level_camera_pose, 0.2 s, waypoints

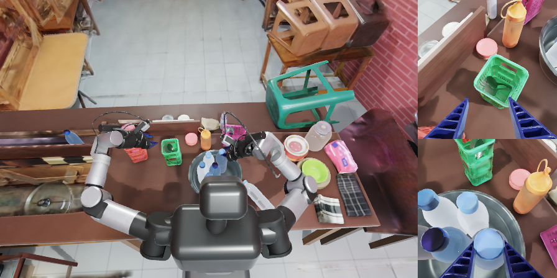R 55 1090 586, -66 69 28, 39 0 92, 33. L -320 1067 657, 55 70 47, 65 0 -76, 51. Camera 1339, -2 85 52, 100 2 0
R514773397434569528539500592033 L420767414555570547565500424051

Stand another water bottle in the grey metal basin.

R513778396434570527538500592015 L420767414555569547565500424052
